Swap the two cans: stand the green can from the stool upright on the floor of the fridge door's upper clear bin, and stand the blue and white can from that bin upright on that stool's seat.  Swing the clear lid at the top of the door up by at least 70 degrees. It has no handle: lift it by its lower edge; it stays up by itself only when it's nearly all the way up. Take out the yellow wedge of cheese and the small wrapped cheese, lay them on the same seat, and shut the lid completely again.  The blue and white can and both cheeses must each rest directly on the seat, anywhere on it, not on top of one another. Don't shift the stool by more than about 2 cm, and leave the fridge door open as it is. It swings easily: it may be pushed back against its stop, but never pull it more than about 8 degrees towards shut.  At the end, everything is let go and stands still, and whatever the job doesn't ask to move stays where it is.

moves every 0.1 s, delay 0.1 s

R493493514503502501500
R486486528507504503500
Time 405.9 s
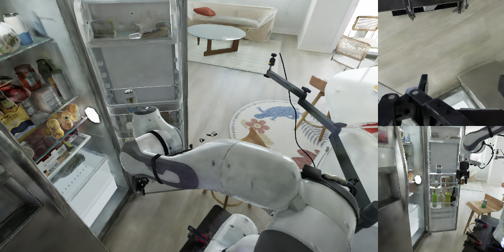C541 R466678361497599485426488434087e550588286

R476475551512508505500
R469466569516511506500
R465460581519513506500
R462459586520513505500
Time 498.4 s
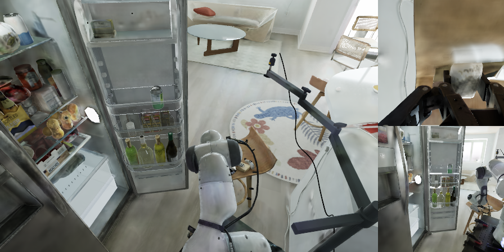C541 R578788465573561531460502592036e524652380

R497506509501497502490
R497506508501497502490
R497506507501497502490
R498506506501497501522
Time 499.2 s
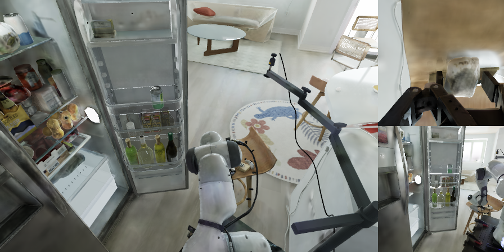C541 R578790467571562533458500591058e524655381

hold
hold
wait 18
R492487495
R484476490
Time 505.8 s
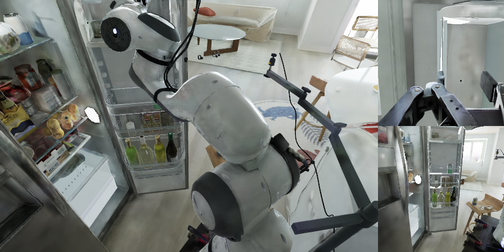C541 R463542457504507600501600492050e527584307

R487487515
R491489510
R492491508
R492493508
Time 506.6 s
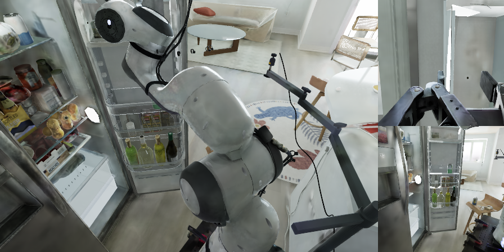C541 R460539461503507600500600493050e522585313

R501498499
R502500498
R502501498
R502502498
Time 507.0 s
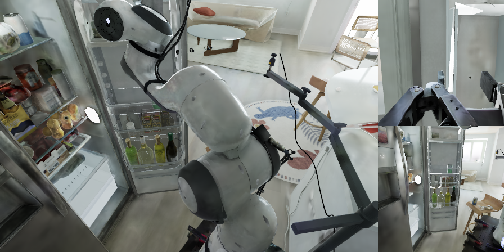C541 R460538462503507600500600493050e522585314

R502502498
R502502498
R502502498
R502502498
R502502498
R499502512
R497502526
R494502541
R490499552
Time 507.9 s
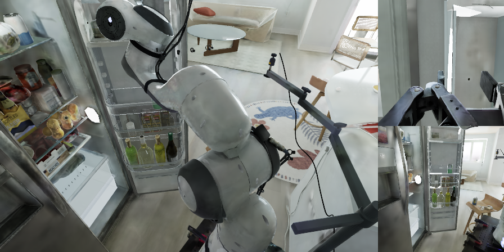C541 R461540465503509600500600491050e520585316

R489496546
R489494544
R490493542
R493496531503500500476
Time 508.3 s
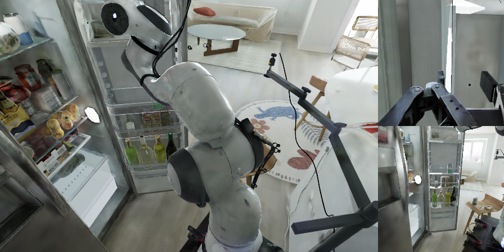C541 R459541476503510599500600490050e515588324

R495502522503500500476
R498507509503500500480
R500510498502501501490
R502520491
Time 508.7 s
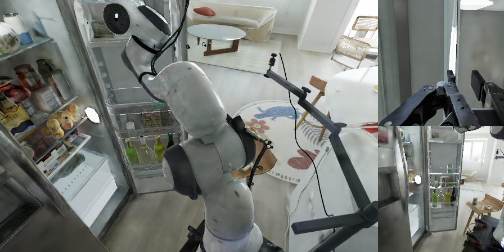C541 R458541479502508600501600492026e513589327

R503527484
R503533480503500501514
R504536478505500501514
R504540482508499501531
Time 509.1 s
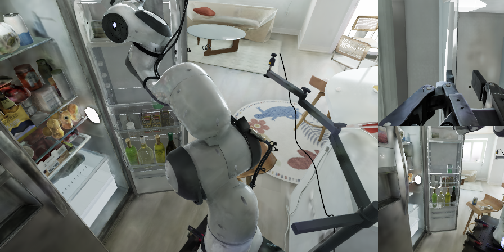C541 R458546476504504600501600496039e516588323

R504540485509499501521
R503543491508499501520
R501542496507498502511
R500529496505498502500
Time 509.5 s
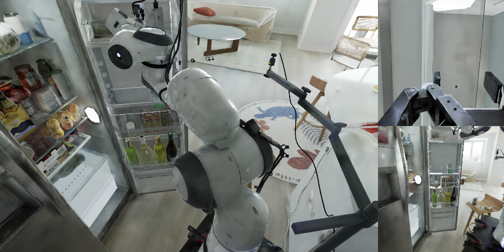C541 R459557474505496600502600504060e519586318

R500523498504498502500
R501517498504499502500
R501512498503499502500
R502512498503499501500
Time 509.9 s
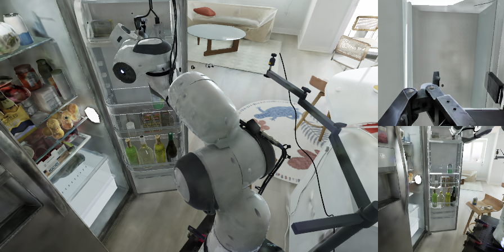C541 R458564475504494600501600506060e520586318

R502510497
R503509497
R503507497
R503506495
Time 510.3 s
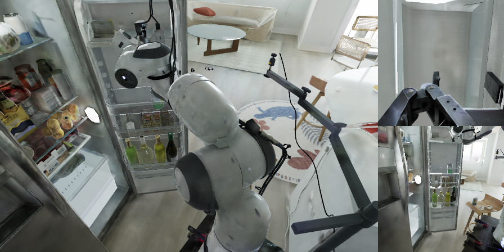C541 R458568475503493600502600507060e520586317

R504505494
R504506493
R504507493
R503505494
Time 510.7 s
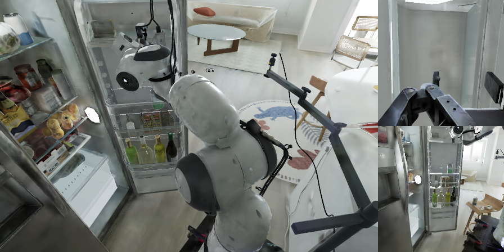C541 R459570474503493600502600507060e521585317

R502502494
R502500495
R502499495
R501498496
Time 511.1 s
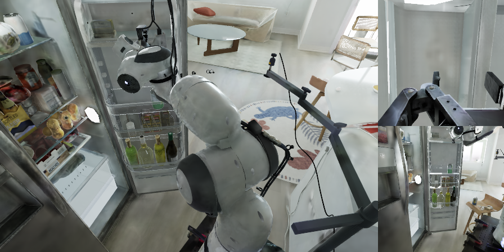C541 R459571474503494600502600506060e521585316

R501498496
R501499496
R502499497
R502500499
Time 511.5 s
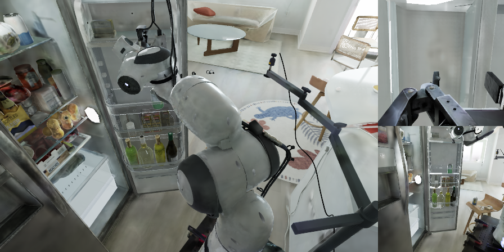C541 R459571473502492600501600508060e521585316

R502500500
hold
hold
R503502483500500500527
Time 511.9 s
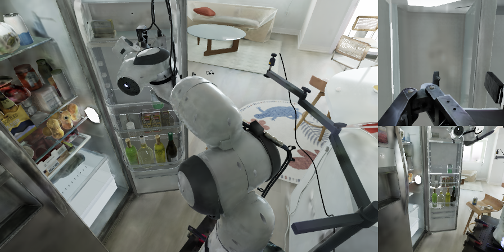C541 R459571473503491600501600509060e522585314

R505504466500500500527
R508506448500500500525
R510507436499500500515
R511507441499500500505
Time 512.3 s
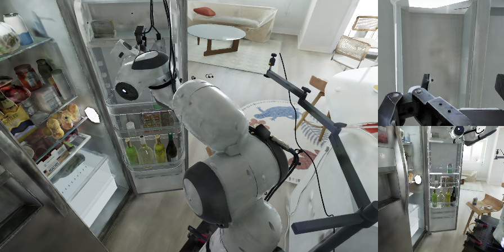C541 R459571463503491599501600509088e526584308

R511507451
R510507469
R507507484
R504506495
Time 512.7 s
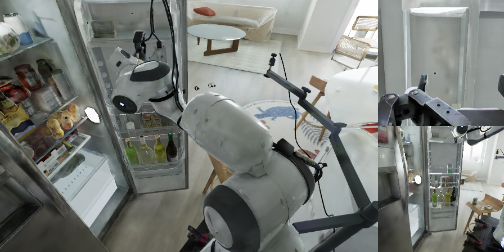C541 R461572451503491599499600510088e533584299

R501504500
R499502502
R499500502
R499500502
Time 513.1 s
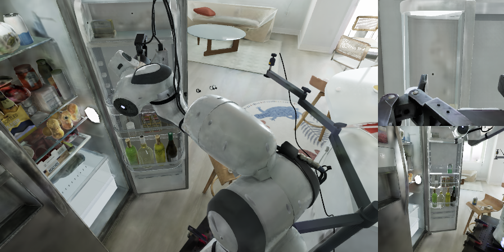C541 R462573450504491600500600509088e534584298

R499500502
R500500502
R500499502
R500499502
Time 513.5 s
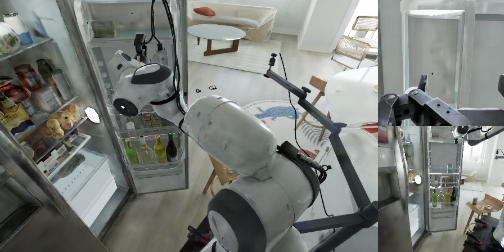C541 R462573450503491600501600509088e534584298

R499499502
R499499501
R498499501
R499499501
R499499501
R499499502
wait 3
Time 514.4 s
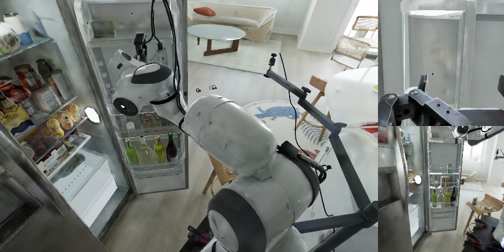C541 R462573450504491600501600509088e534584298

hold
hold
hold
hold
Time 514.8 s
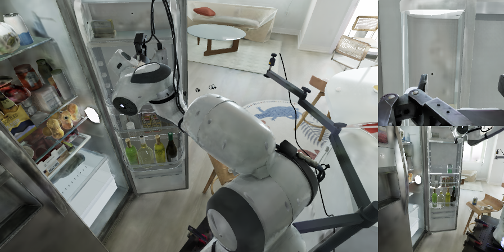C541 R461573451504491600501600509088e534584299

done
